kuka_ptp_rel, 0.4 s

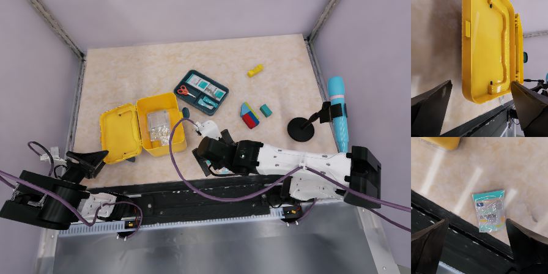R joints 68 78 53 -36 18 34, 145 -36 104, 44 33 -83, 51 -86 -6, 90. L joints 71 85 34 -59 73 43, 184 375 95, 87 -40 -29, 9 -45 89, 89. Camera -36 -3 840, 34 -1 -94, -8 -100 -2

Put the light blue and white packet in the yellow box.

R: PTP_REL {A1 1.04, A2 -8.01, A3 -11.78, A4 5.02, A5 0.19, A6 -3.87}
R: GRIP(89.8)
L: GRIP(89.7)
